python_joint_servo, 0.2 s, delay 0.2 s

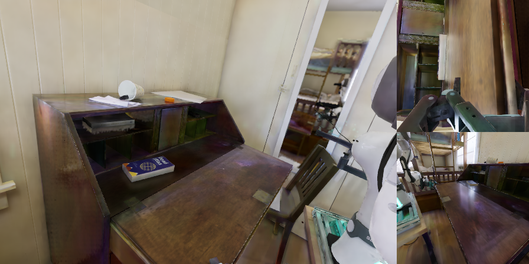R joints 66 47 0 -120 -68 94 73, 374 244 -21, 69 -71 -17, -19 4 -98, 61. Camera 349 594 448, 32 -89 -33, -91 -39 16
arm.servo_j([1.144, 0.823, -0.004, -2.099, -1.179, 1.644, 1.278])
arm.gripper.move(0.061)

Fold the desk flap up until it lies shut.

arm.servo_j([1.140, 0.678, -0.014, -2.194, -1.217, 1.662, 1.197])
